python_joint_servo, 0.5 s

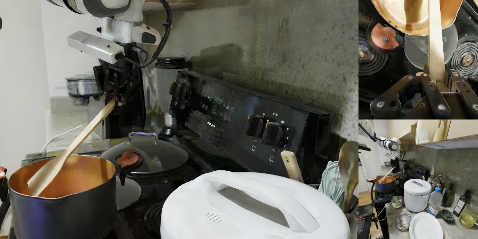R joints 26 14 13 -93 11 110 -3, 481 438 307, -11 22 -97, -58 78 24, 27. Camera 369 -399 494, 31 92 -25, 95 -32 0
arm.servo_j([0.449, 0.250, 0.230, -1.629, 0.193, 1.924, -0.047])
arm.gripper.move(0.027)

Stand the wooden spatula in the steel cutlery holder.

arm.servo_j([0.446, -0.002, 0.175, -1.715, 0.045, 1.965, 0.225])
arm.gripper.move(0.000)
